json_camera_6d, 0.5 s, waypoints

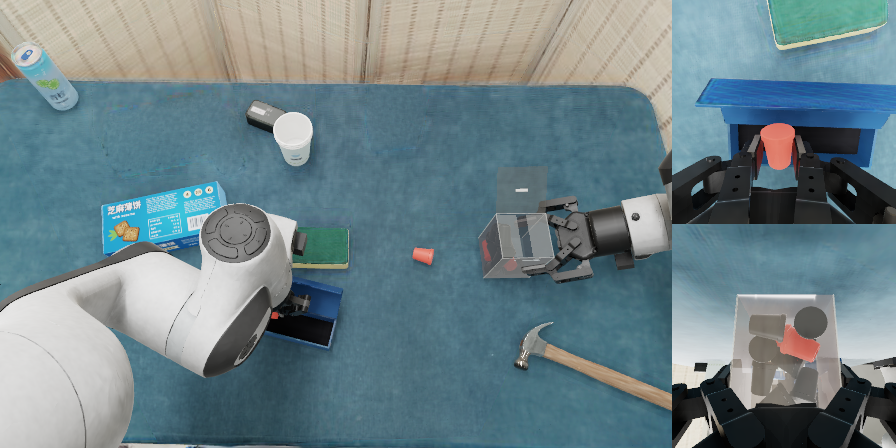R 324 38 852, -87 20 46, 1 92 -38, 76. L -103 133 799, -1 38 92, 97 22 -8, 26. Camera 865, 0 -38 -93
{"right": {"position": [0.324, 0.038, 0.852], "rotation": [0.500, 0.323, 0.804, 0.014, 0.925, -0.380], "gripper": 0.076}, "left": {"position": [-0.103, 0.133, 0.799], "rotation": [0.229, -0.899, 0.373, 0.973, 0.216, -0.077], "gripper": 0.026}}

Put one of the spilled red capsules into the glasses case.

{"right": {"position": [0.323, 0.038, 0.852], "rotation": [0.499, 0.323, 0.804, 0.016, 0.924, -0.381], "gripper": 0.035}, "left": {"position": [-0.111, 0.142, 0.804], "rotation": [0.228, -0.900, 0.371, 0.974, 0.210, -0.087], "gripper": 0.000}}
